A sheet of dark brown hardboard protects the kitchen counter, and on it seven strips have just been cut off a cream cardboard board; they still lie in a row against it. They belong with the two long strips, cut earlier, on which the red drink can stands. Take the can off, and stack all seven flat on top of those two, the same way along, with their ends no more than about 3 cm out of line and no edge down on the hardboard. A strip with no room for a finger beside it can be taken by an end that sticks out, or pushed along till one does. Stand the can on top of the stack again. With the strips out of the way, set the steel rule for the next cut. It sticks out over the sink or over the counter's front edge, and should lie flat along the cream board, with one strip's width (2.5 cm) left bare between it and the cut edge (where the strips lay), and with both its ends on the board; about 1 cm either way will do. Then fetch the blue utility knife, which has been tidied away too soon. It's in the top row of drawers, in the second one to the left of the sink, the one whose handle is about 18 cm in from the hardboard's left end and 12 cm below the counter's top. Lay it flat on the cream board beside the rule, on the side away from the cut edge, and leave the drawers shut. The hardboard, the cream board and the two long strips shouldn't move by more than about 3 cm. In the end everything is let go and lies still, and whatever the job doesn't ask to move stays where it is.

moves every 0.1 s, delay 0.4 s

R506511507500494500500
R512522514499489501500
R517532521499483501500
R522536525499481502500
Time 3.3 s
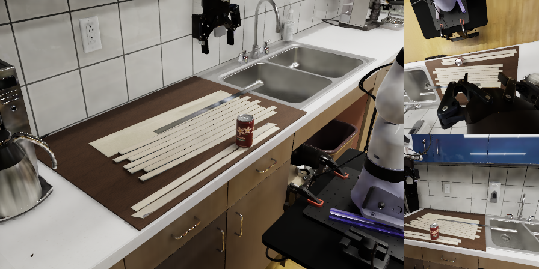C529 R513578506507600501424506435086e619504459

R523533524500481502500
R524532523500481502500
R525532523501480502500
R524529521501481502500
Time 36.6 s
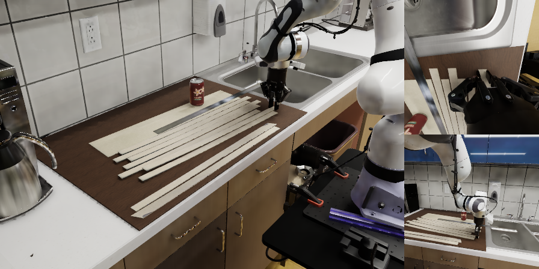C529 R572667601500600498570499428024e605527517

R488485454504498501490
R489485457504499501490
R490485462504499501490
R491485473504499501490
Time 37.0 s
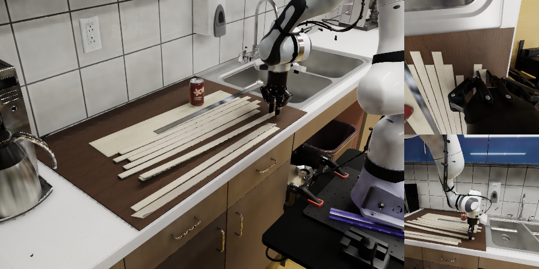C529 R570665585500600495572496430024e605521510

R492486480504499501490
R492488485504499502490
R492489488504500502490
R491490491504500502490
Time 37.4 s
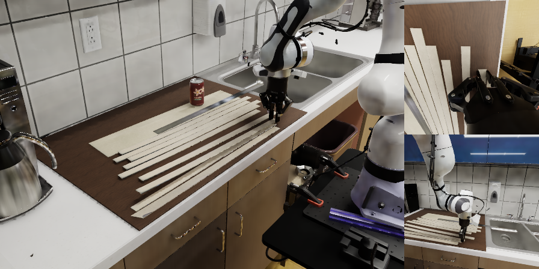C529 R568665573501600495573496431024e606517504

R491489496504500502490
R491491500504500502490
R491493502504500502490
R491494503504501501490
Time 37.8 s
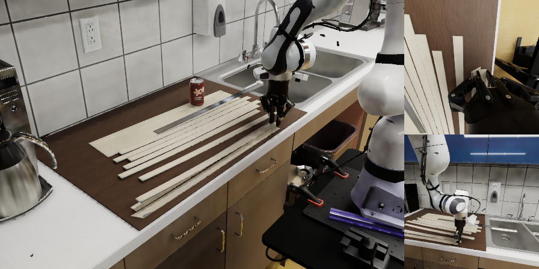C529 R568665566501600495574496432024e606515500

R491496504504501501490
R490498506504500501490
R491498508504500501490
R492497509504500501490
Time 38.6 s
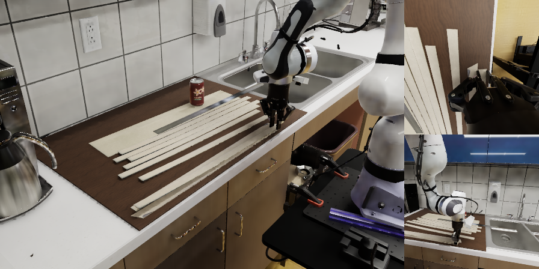C529 R567667562500600495573497432024e606514499

R493496509503499501490
R494497507
R496498505
R498499503
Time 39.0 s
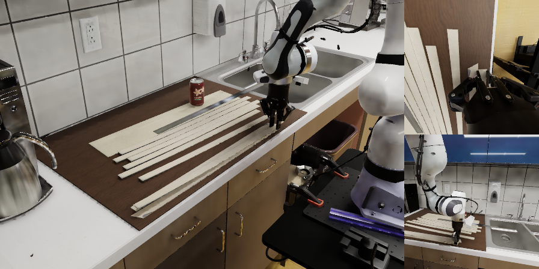C529 R567666563500600497573498432024e606514499

R500500502
hold
hold
hold
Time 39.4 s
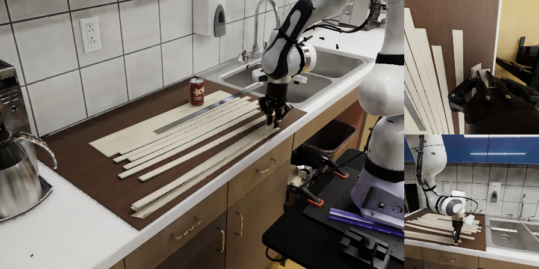C529 R565666564499600498574500432024e605514499

R500501500500501500514
R500500500500501500514
R500500501500500500514
R500500501500500500508
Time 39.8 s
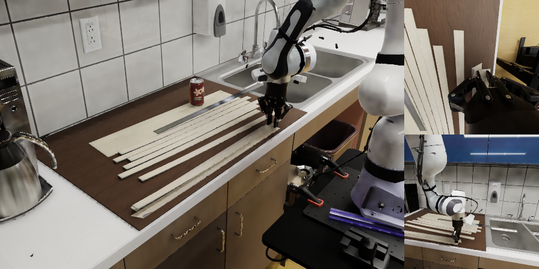C529 R565666565499600499574500433024e605514499

hold
hold
hold
hold
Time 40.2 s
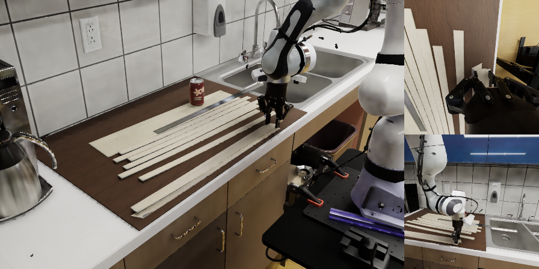C529 R565666565499600499573500432037e605514500

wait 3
R500488505
R500477510
R498477523500501500500
R498480533
R498486538
R497493542498501499500
R497500545
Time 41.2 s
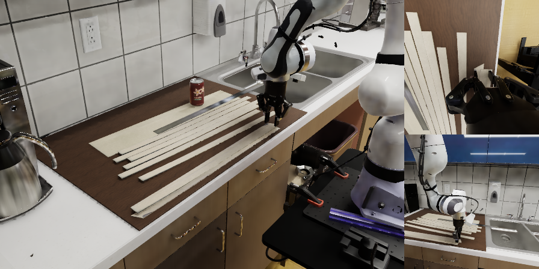C529 R565664567499600500573501432038e606514500

R496504546497499498500
R495506548497499498500
R495505549498499498500
R494504549
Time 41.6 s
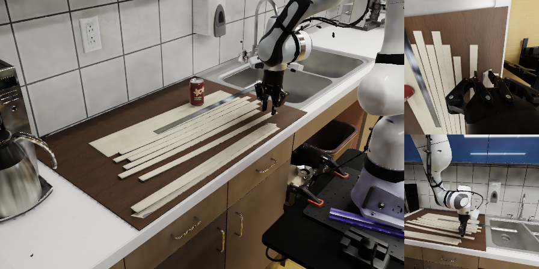C529 R563659579498600501571502430038e606516502

R494504550
R494503549497499499500
R494503545497499499500
R496503536498498499500
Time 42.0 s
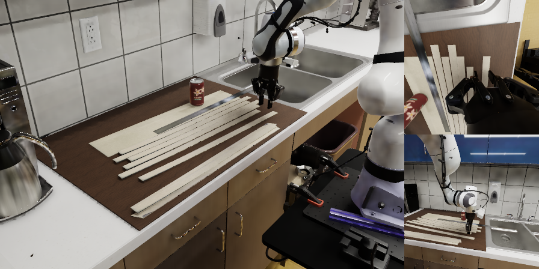C529 R562659593499600501570502429038e604521510

R496505529498498499500
R496507523498497499500
R496507520498497499500
R497506517498497499500
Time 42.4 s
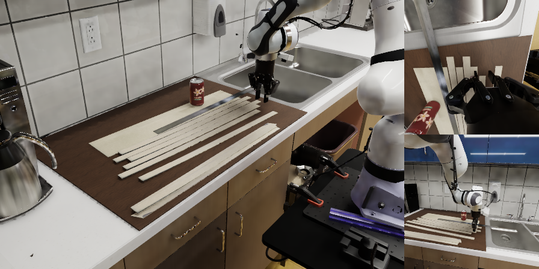C529 R560659608499600501569501427038e602528518

R498505515498497499500
R499503512498497499500
R499502511497497499500
R499502510497497499500
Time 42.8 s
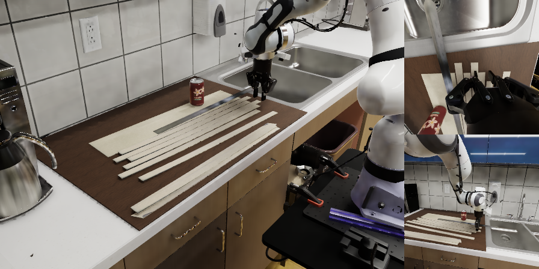C529 R559661614500600502568501427038e601532522

R499502510498498499500
R499502508498497500500
R499501504498497500500
R499500501498497499500
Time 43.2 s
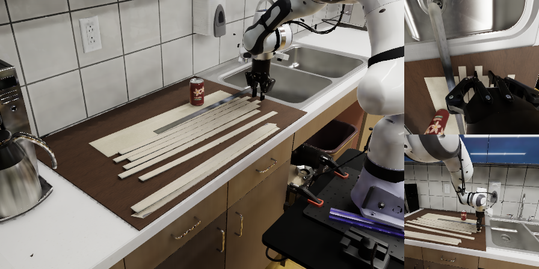C529 R559663618500600501568501427038e601536524

R499499499498497499500
R499498498498497499500
R499498498498497499500
R499498498498498500500
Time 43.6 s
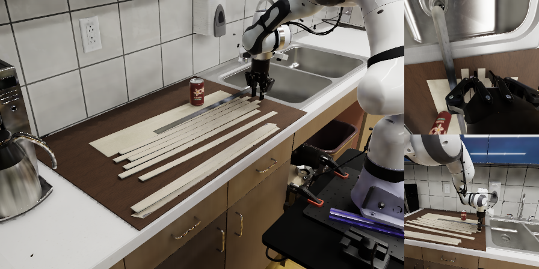C529 R559664620500600502568501427038e600538526

R499499499
hold
R498501499
R498501499
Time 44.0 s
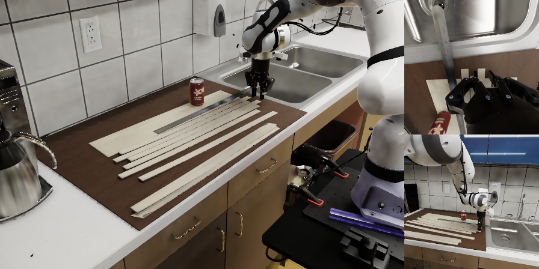C529 R559663620501600500569500428038e600538526

hold
hold
hold
hold
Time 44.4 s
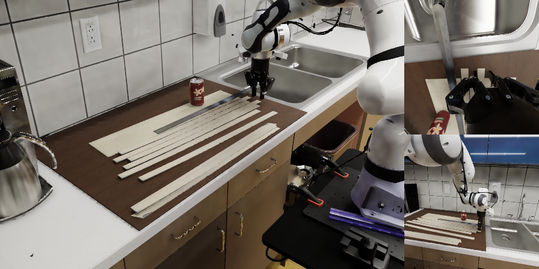C529 R559663620501600500570499429038e600538526

hold
hold
hold
R500503499
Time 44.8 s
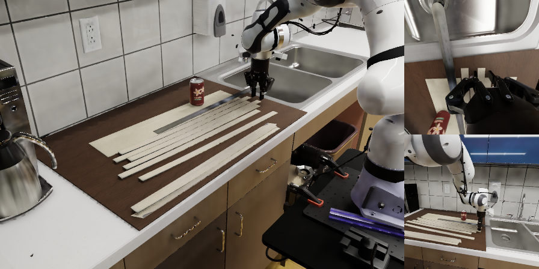C529 R558663620500600499570499428038e600538526

R500506499
R500509499
R500511499
R499510500
R499509502
R499509503
R498507504
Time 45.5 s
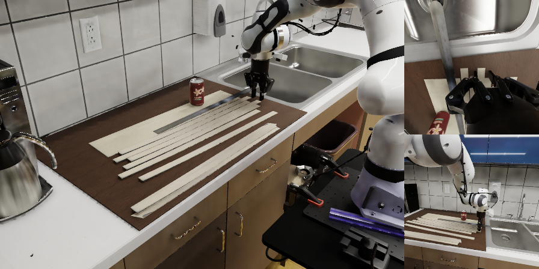C529 R559665619500600498570499428038e600539526

R498505504
R498503505
R498502505
R498502505
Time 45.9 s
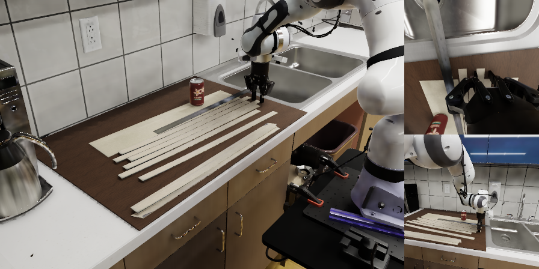C529 R559667618501600497570498428038e599540527

R498502505
R499502504
R500502502
hold
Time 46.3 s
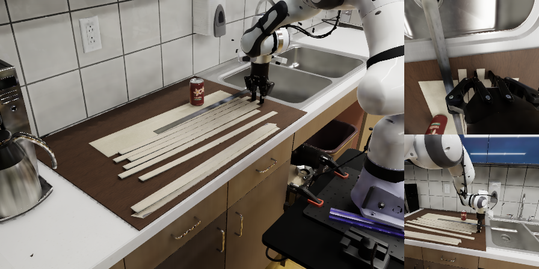C529 R559667619501600497570498428038e599540527

hold
hold
hold
R501500499500500499462
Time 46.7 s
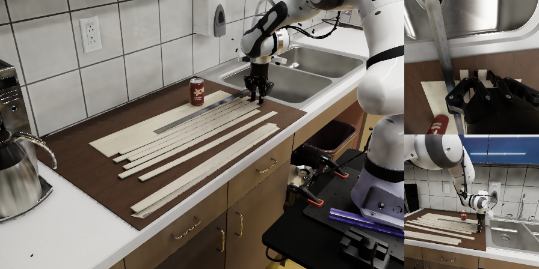C529 R558668620500600499570499428038e599541527

R501500499500500499462
R501500499500500499464
R502501498500500499474
R503501498500500499476
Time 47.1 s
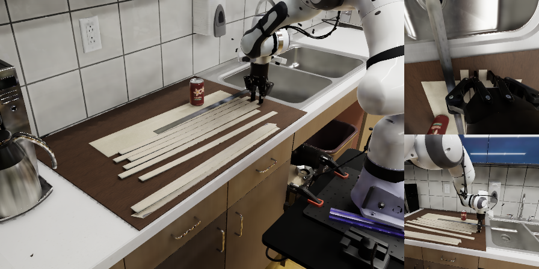C529 R558668620500600499570500428036e599541527

R503501498500500499476
R503501498500500499476
R503501498
R503501498
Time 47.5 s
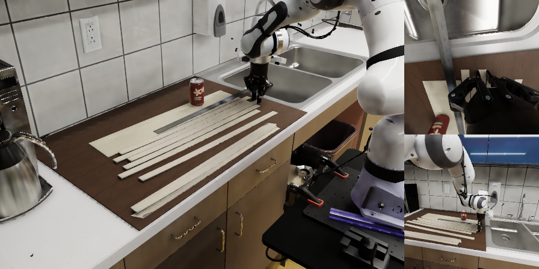C529 R558668620500600500570500429023e599540527

R503501498
R503501498
R503501497
R503501497
R503489494499501500490
R503476490498500501490
R505476475
R506476461
R507480450
R504483458
R502485457500499502490
R501486454
R502487450
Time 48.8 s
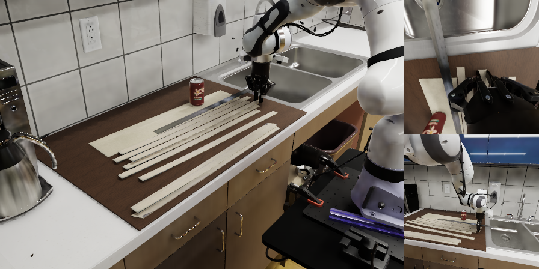C529 R560665615501600499570498429023e600537525

R500487460
R501486458502500502490
R501486457502499502490
R502487451
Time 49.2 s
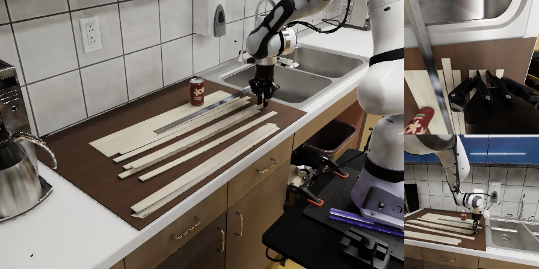C529 R562665602501600497571497430023e602529518

R501487461
R501486460
R502486459502500502490
R502486457
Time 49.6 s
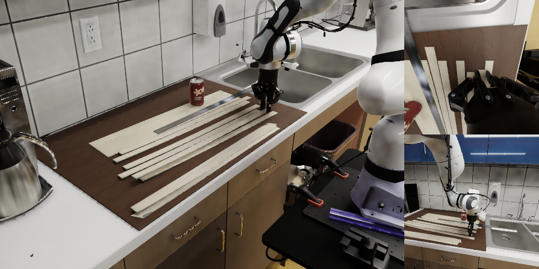C529 R563665590501600497572497431023e603523512

R501487463
R500487468502500502490
R499488473
R498489477
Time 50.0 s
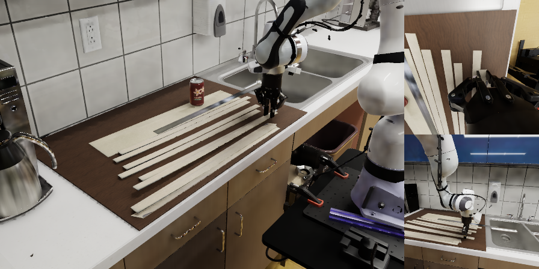C529 R565665578501600497573497432023e605519507

R497489481
R496489486
R495492490
R494495493
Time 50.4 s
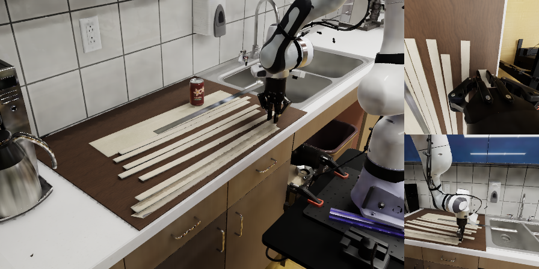C529 R567664570501600497574497432023e606516502

R494496495
R493498497
R493499499
R493500500
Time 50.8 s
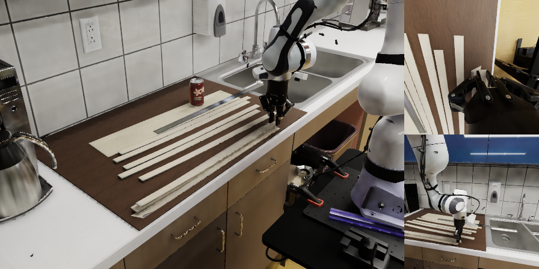C529 R568664566501600497574497433024e606514500

R492499501
R492498502
R492497502
R492497503
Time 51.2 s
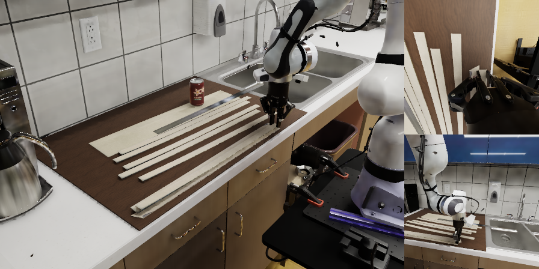C529 R568666565501600497574498432024e606514500

R492497503
R493497502
R495497501
R497498501
